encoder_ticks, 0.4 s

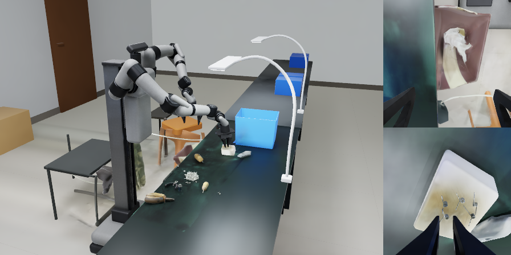R joints -49 -5 -70 -65 -34 27 -68, 481 132 54, 11 6 -99, 82 57 12, 15. L joints -81 77 -104 -138 9 48 -42, 238 202 146, -1 0 -100, -100 0 1, 89. Camera 909 -1657 833, -32 88 -34, 94 34 0
1494,1988,1253,1307,1658,2352,1272,15,1121,2920,864,479,2152,2594,1572,89

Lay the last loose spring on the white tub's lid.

1453,2011,1257,1245,1681,2379,1236,14,1121,2920,864,479,2152,2594,1572,89
